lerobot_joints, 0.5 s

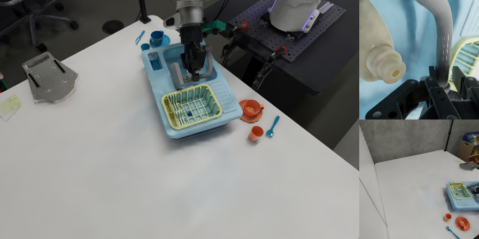R joints -36 30 13 -137 85 141 -90, 474 -60 116, 43 59 -68, 8 73 68, 29. Camera 818 228 657, -32 -33 -89, -73 68 1
{"j1.pos": -36.4, "j2.pos": 30.4, "j3.pos": 13.0, "j4.pos": -136.8, "j5.pos": 85.1, "j6.pos": 141.1, "j7.pos": -90.2, "grip.pos": 33}

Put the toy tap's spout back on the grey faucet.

{"j1.pos": -36.2, "j2.pos": 26.6, "j3.pos": 12.4, "j4.pos": -138.8, "j5.pos": 82.1, "j6.pos": 139.0, "j7.pos": -87.5, "grip.pos": 0}
